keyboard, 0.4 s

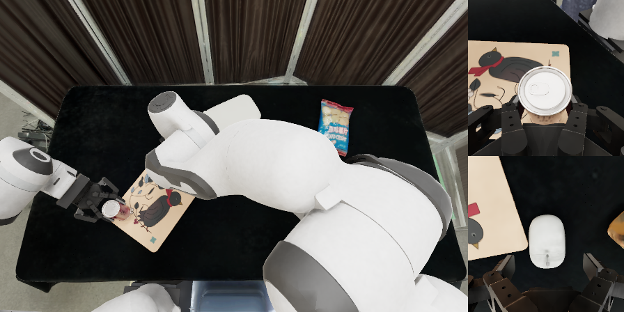R -110 786 257, 15 98 -15, 70 0 72, 85. L -378 789 123, 61 71 -35, -49 0 -87, 49. Camera 857, -1 93 36, 100 1 0

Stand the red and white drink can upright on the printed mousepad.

R> d5 f43 s8 x6 L> f7 z27
